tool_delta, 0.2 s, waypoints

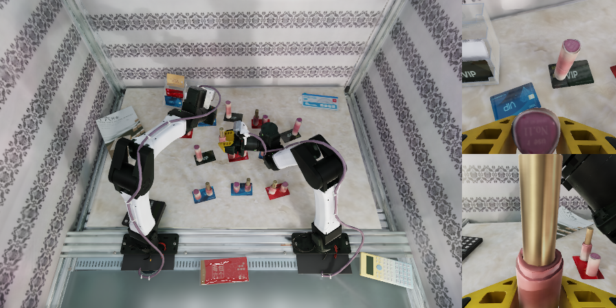R -48 802 513, -99 1 11, 11 0 99, 24. L -102 807 661, 24 67 70, 95 -1 -32, 24. Camera 957, -1 87 50, 100 2 0

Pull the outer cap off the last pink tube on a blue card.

R501498499502501500476 L508475564521510481476
